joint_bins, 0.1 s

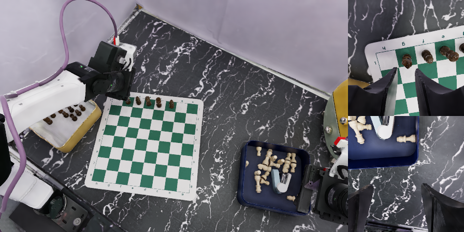R joints 7 100 88 -61 -4 -9, 355 -253 157, 31 10 -95, 31 -95 0, 69. L joints 3 97 63 -24 -7 -10, 381 341 76, 53 15 -84, 26 -96 -1, 25. Camera 143 -8 768, 33 22 -92, 54 -84 -1

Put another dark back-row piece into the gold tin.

128 128 128 128 128 128 192 128 130 125 135 128 128 69
